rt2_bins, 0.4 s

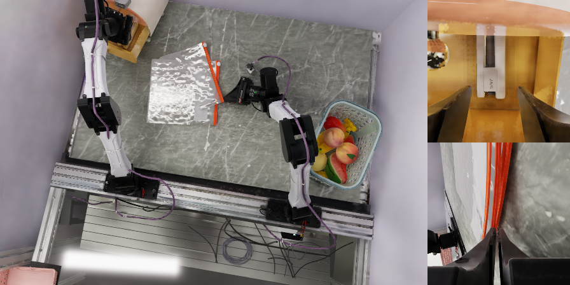R 394 11 25, 13 90 -41, 20 -43 -88, 5. L 523 414 166, 58 -14 -80, -21 -98 2, 54. Camera -52 -11 1371, 19 3 -98, 17 -99 0

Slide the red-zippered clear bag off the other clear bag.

0 128 128 128 128 128 128 255 103 135 163 125 122 127 102
